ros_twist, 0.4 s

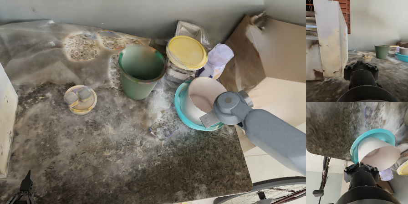R 497 -540 132, 34 -49 -80, 90 40 14, 6. L 317 165 119, 99 -10 -10, -10 -100 0, 0. Camera 144 0 857, 47 -29 -84, -14 -96 25

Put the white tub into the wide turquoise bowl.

right_twist: {linear: {x: -0.001, y: 0.001, z: -0.008}, angular: {x: 0.00, y: 0.00, z: 0.00}}
right_gripper: {position: 0.000}
left_twist: {linear: {x: 0.000, y: 0.000, z: 0.000}, angular: {x: 0.00, y: 0.00, z: 0.00}}
left_gripper: {position: 0.000}
